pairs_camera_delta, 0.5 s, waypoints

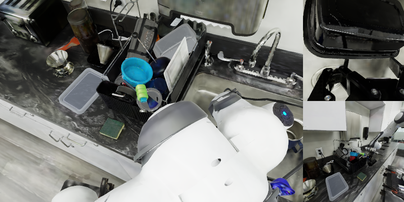R 279 154 970, -19 35 92, -94 -33 -7, 83. Camera 1046, -14 -53 -83

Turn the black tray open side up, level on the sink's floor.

position x=-5 y=+21 z=-2 rotation rx=-2.1 ry=+0.6 rz=+3.3 grip=-1
